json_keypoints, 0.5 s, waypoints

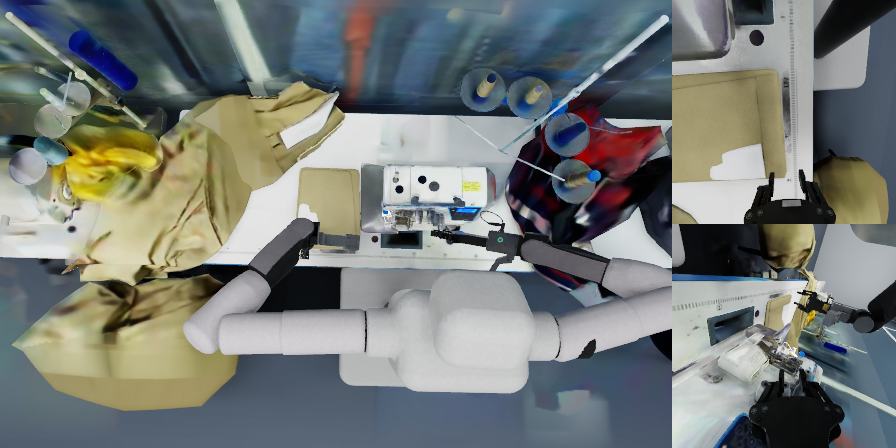R 252 -26 178, 19 91 -36, -20 39 90, 22. L 215 353 57, -2 6 -100, -100 2 2, 38. Camera 79 250 1416, 15 1 -99, 3 -100 0
{"right": {"points": [228.8, -135.4, 221.2, 256.4, -34.0, 159.5, 247.9, -17.4, 197.4]}, "left": {"points": [217.1, 345.5, 176.8, 185.8, 353.3, 57.6, 244.3, 352.1, 56.5]}}

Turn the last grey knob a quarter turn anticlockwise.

{"right": {"points": [230.2, -138.8, 217.7, 256.8, -37.4, 155.9, 246.2, -21.0, 191.6]}, "left": {"points": [217.2, 345.6, 177.1, 186.1, 353.3, 57.9, 244.4, 352.1, 56.9]}}
